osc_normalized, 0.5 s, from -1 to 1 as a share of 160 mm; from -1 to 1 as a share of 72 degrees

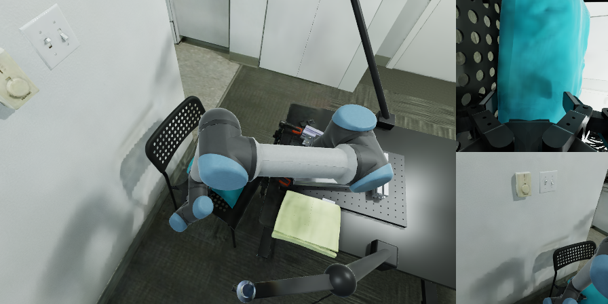R 428 162 -241, -12 -89 -45, -6 -44 89, 85. Camera 177 589 849, 20 -49 -85, -93 -38 0

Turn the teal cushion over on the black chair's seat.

[0.002, 0.003, 0.002, 0.000, 0.000, 0.000, -1.00]
